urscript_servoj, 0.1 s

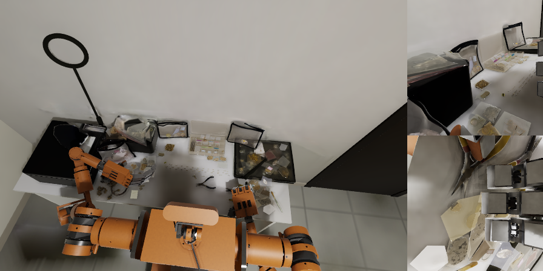R joints 67 -69 -122 -111 -116 24 97, 293 -248 12, 2 -24 -97, -80 58 -16, 20, tips -136 -59 124, -122 -83 118, -96 -108 119, -76 -135 108. L joints -97 -54 -118 86 -106 -135 -21, 413 424 151, 94 1 -34, 12 -94 33, 121, tips -132 38 143, -217 178 107, -192 209 104, -161 233 93. Camera -89 -36 1356, 53 4 -85, 10 -99 2
servoj([1.1637, -1.2092, -2.1251, -1.9302, -2.0262, 0.4255, 1.6997]) # right
rq_move(210) # right
set_thumb([-0.136, -0.059, 0.124]) # right
set_index([-0.122, -0.083, 0.118]) # right
set_middle([-0.096, -0.108, 0.119]) # right
set_ring([-0.076, -0.135, 0.108]) # right
servoj([-1.7012, -0.9481, -2.0641, 1.4945, -1.8474, -2.3510, -0.3744]) # left
rq_move(0) # left
set_thumb([-0.132, 0.038, 0.143]) # left
set_index([-0.217, 0.178, 0.107]) # left
set_middle([-0.192, 0.209, 0.104]) # left
set_ring([-0.161, 0.233, 0.093]) # left

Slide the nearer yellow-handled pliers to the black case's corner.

servoj([1.1521, -1.2319, -2.1140, -1.9454, -2.0246, 0.4029, 1.6743]) # right
rq_move(202) # right
set_thumb([-0.136, -0.058, 0.125]) # right
set_index([-0.124, -0.086, 0.122]) # right
set_middle([-0.100, -0.112, 0.121]) # right
set_ring([-0.081, -0.140, 0.110]) # right
servoj([-1.7056, -0.9515, -2.0609, 1.4978, -1.8471, -2.3488, -0.3806]) # left
set_index([-0.216, 0.178, 0.107]) # left
set_middle([-0.192, 0.209, 0.105]) # left
set_ring([-0.160, 0.232, 0.094]) # left
